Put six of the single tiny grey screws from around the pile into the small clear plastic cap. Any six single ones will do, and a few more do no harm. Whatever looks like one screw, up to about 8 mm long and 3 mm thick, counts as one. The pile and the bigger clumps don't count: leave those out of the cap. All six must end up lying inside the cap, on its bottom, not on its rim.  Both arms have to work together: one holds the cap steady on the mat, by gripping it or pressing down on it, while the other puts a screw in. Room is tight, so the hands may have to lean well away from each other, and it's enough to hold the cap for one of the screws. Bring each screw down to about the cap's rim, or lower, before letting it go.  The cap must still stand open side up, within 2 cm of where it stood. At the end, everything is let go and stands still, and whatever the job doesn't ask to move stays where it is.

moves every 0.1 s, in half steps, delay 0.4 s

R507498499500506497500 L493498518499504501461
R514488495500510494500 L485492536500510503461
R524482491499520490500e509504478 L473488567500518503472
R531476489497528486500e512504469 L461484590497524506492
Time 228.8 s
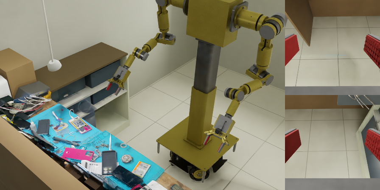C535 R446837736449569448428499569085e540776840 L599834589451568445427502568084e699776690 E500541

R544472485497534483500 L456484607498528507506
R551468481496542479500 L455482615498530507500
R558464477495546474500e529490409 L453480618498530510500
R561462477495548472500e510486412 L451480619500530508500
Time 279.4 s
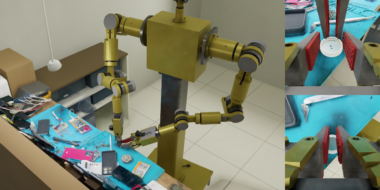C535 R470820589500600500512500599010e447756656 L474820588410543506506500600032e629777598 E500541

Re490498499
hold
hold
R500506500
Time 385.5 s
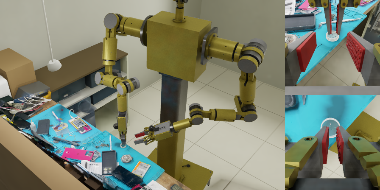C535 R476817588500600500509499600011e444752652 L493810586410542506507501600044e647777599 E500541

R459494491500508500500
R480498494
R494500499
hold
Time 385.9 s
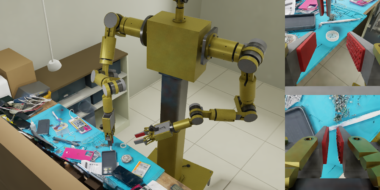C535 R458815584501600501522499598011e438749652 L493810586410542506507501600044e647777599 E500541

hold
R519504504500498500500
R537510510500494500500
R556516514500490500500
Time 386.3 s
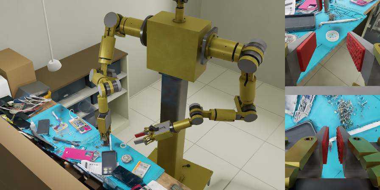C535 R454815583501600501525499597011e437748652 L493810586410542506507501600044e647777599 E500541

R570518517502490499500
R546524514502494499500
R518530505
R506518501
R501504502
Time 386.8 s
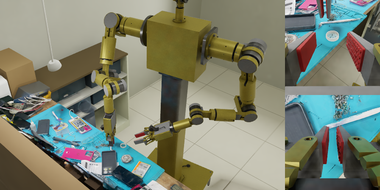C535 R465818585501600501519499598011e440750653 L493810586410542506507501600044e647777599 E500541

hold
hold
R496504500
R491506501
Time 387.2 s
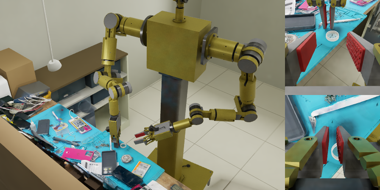C535 R467821586501600501518499598011e442752654 L493810586410542506506501600044e647777599 E500541

R492508503
R496508500
R496504500
R497500502
R498502501
R498504501
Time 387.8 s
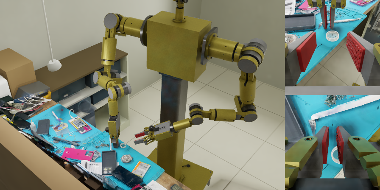C535 R466822586501600501518499598011e442752654 L493810586410542506506501600044e647777599 E500541

hold
R500504500
hold
hold
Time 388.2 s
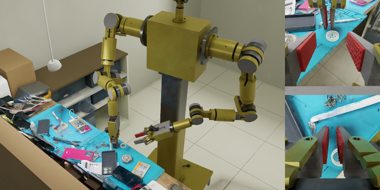C535 R466823586501600501518499598011e441753654 L493810586410542506506501600044e647777599 E500541

hold
hold
hold
R501500502
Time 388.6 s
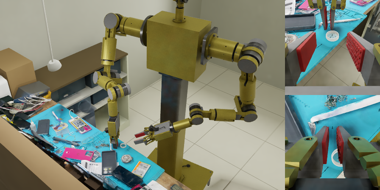C535 R466823586501600501518499598011e441753654 L493810586410542506506501600044e647777599 E500541

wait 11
R500502500
hold
hold
hold
hold
R499500503
hold
hold
hold
hold
hold
R500502500500500500495
R501502502500500500495
R498502504
R499500503500500500505
R501500502500500500505
R500500500500500500505
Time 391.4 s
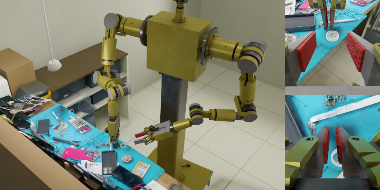C535 R466823586501600501518499598001e441753655 L493810586410542506507501600044e647777599 E500541

R500500500500500500505
R500500500500500500505
R500500500500500500505
R500500500500500500505
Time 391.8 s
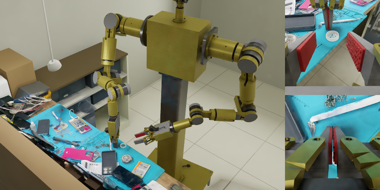C535 R466823586501600501518499598001e441753655 L493810586410542506507501600044e647777599 E500541

R500500500500500500505
R500502500500500500505
R500502500500500500505
R500502500500500500505
R500502500500500500505
R498500501500500500505
R500502500500500500505
R500504500500500500505
R500500500500500500505
R500500500500500500505
R500502500500500500505
R500502500500500500505
R498498501500500500505
R500496500500500500505
R500496500500500500505
R500496500500500500505
R502490499500500500505
R502486496500498500505
R502492496500500500505
R502498499500500500505
R500500500500500500505
R500500500500500500505
R513492501500498500505
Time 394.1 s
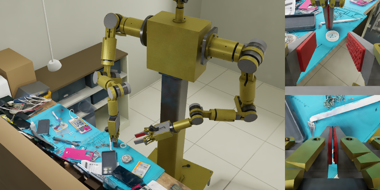C535 R466822586501600501518499598001e441753654 L493810586410542506507501600044e647777599 E500541

R525486503500498500505
R546490506498496501505
R563496510497494499505
R548504508499496498505
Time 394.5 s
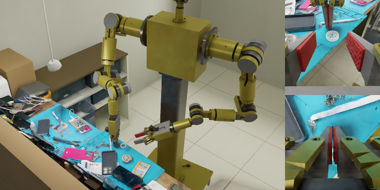C535 R467821587501600502518498598001e443753654 L493810586410542506507501600044e647777599 E500541

R524510504500498500505
R511506503500500500505
R504502502500500500505e511506503
R500500500500500500505
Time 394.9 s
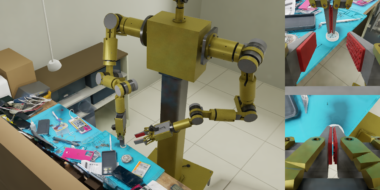C535 R476819587501600500515500599001e446753653 L493810586410542506507501600044e647777599 E500541

R502500499500500500505
R500500500500500500505
R500500500500500500505
R502500499500500500505
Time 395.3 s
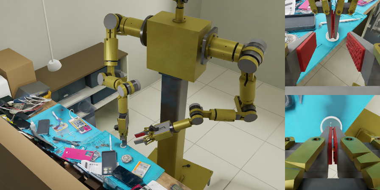C535 R478820588500600500515500599001e448754654 L493810586410542506507501600044e647777599 E500541

R500500500500500500511
R500500500500500500511
R500502500500500500508
hold
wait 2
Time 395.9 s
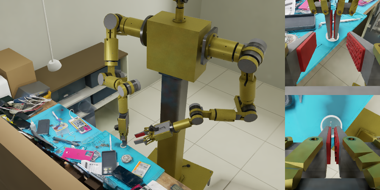C535 R478820588500600500515500599007e449754654 L493810586410542506507501600044e647777599 E500541

hold
R489494497
R477486493
R462492488502504499500
R448502485502508499500
R461510491
R479516497
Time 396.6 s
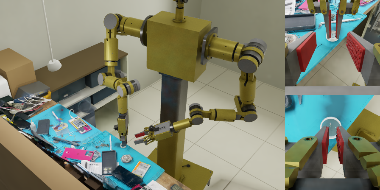C535 R476819588500600500514499599011e447754654 L493810586410542506507501600044e647777599 E500541

R491512501
R497504499
hold
hold
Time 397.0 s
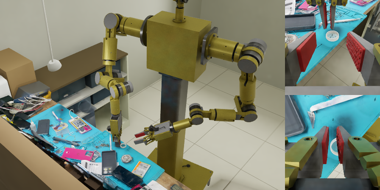C535 R468821586501600501518499598011e444753653 L493810586410542506507501600044e647777599 E500541

hold
hold
R498506501
R495514503
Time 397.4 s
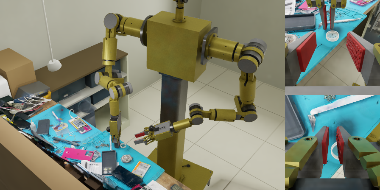C535 R468821586501600501518498598011e444753654 L493810586410542506507501600044e647777599 E500541

R495510503
R495502503
R498502501
hold
R500502500
R500504500
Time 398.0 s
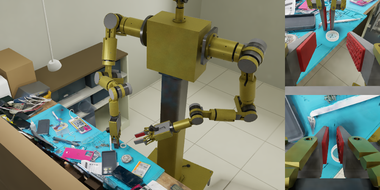C535 R467823586501600501518499598011e443753654 L493810586410542506507501600044e647777599 E500541

hold
hold
hold
hold
R500498500
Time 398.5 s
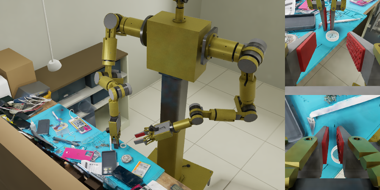C535 R467823586501600501518499598011e443753654 L493810586410542506507501600044e647777599 E500541

R499496498
R498498501
R499498506
R499502506
hold
R500502500
R500502500
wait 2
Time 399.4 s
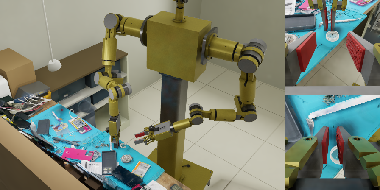C535 R467823586501600501518499598011e443754655 L493810586410542506507501600044e647777599 E500541

hold
hold
R500502500
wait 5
R500500500500500500495
R500502500500500500495
hold
R500500500500500500506
R500500500500500500505
R500500500500500500505
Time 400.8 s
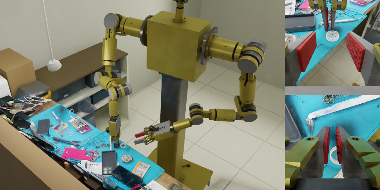C535 R467823587501600501518499598001e443754655 L493810586410542506507501600044e647777599 E500541

R500500500500500500505
R500500500500500500505
R500500500500500500505
R500500500500500500505
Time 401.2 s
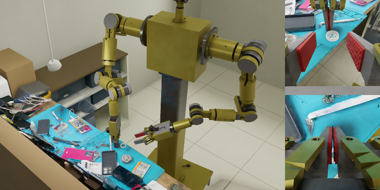C535 R467823586501600501518499598002e443754655 L493810586410542506507501600044e647777599 E500541

R500502500500500500505
R500504500500500500505
hold
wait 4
R498502501
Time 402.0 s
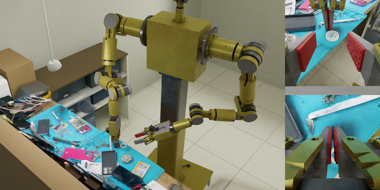C535 R467823586501600501518499598003e443754655 L492810586410542506507501600044e647777599 E500541

hold
hold
hold
hold
R501502502
hold
hold
hold
hold
hold
R499502503
R500502504
R500500504
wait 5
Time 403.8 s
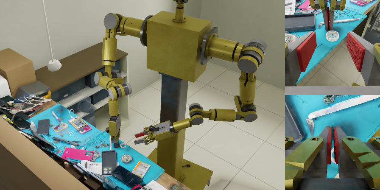C535 R467823586501600500518500598003e443754655 L493810586410542506507501600044e647777599 E500541

R499502503
R500504504
R500502504
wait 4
R500502504
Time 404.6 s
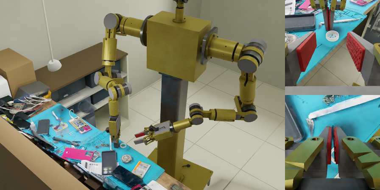C535 R467823586501600500518500598003e443754656 L493810586410542506507501600044e647777599 E500541

R500502504
R499502503
R501502502
R502502503
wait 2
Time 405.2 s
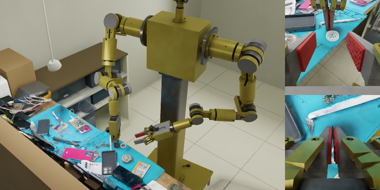C535 R467823586501600499518500598002e443755656 L493810586410542506506501600044e647777599 E500541

hold
R499502503
R500504504
R500504504
hold
hold
hold
hold
R499500503
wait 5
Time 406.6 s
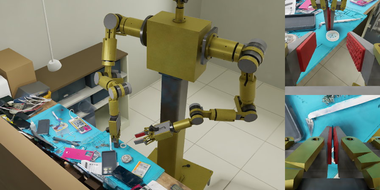C535 R467823586501600499518500598002e443755656 L493810586410542505506501600044e647777599 E500541

R500500500
R501498497
R501498494
R500496493
R500494496
R501494497
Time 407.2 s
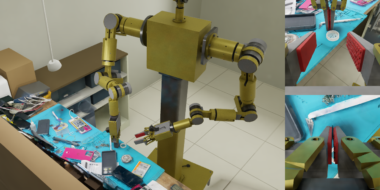C535 R467823586501600500518500598002e443754656 L493810586410542505506501600044e647777599 E500541

R507486500
R515476502
R536486501
R553498502
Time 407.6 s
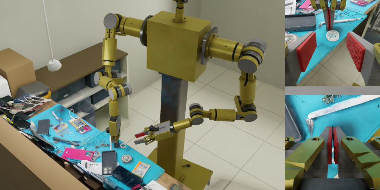C535 R467823586501600501518499598002e443754655 L493810586410542505506501600044e647777599 E500541

R545500505
R535502504
R517502501
R504500500
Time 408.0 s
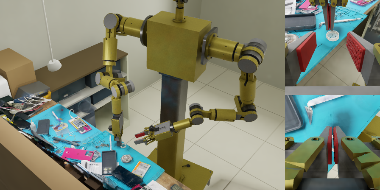C535 R474820587501600501518499598002e446753653 L493810586410542505506501600044e647777599 E500541

hold
hold
hold
R487498498500500500510
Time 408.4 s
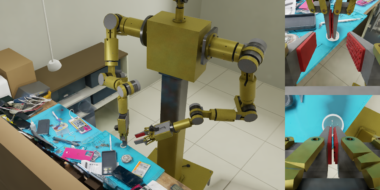C535 R479820587501600501517499598002e449754653 L493810586410542505506501600044e647777599 E500541

R476494496500500500510
R461496494500500500507
R450500491
R464510494
R483518499
R496510500
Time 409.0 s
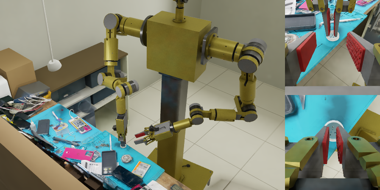C535 R474820587501600501517498598011e447754653 L493810586410542505506501600044e647777599 E500541

R497500499
hold
hold
hold
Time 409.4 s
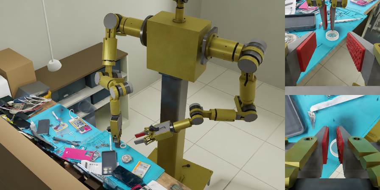C535 R469821586501600501518499598011e444753653 L493810586410542505506501600044e647777599 E500541

hold
hold
hold
R500498500
hold
hold
R500498500
hold
hold
R500498500
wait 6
R500498500
R501498502
hold
R502500499
hold
R502498499
R503498501
R500498500
R500498500
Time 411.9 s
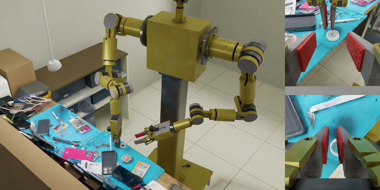C535 R469821586501600501518499598011e444753654 L493810586410542505506501600044e647777599 E500541

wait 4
R493500504
R487500506
R487504506
R489508505
R495514503
R498518501
R498512501
